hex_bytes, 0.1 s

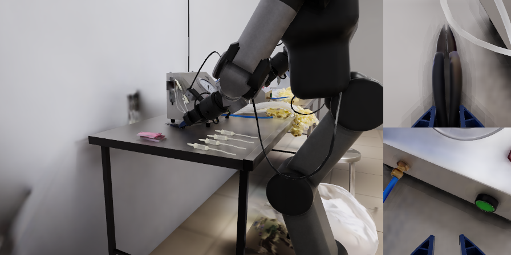R 246 141 1291, -74 67 1, 1 0 100, 20. L -35 255 1160, -63 53 57, 68 1 74, 18. Camera 265, 0 22 98, 100 0 0

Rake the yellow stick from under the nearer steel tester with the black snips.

800800800800800800CDA83D8067D9800800800FFF
